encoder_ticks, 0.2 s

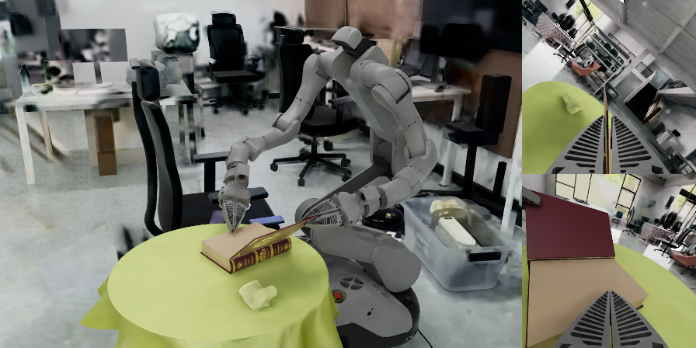R joints -19 6 -42 -66 -13 -13 37, 574 333 55, 32 86 -40, 93 -21 30, 0. L joints 89 -8 -47 -127 -64 26 -19, 409 516 135, 98 18 -5, 16 -68 71, 10. Camera 970 1691 748, -32 -88 -34, -94 34 0
1831,2115,1572,1297,1903,1901,2468,0,3057,1962,1510,604,1315,2346,1833,10

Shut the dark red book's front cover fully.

1831,2115,1572,1297,1903,1901,2468,0,3075,1962,1529,561,1375,2334,1851,10
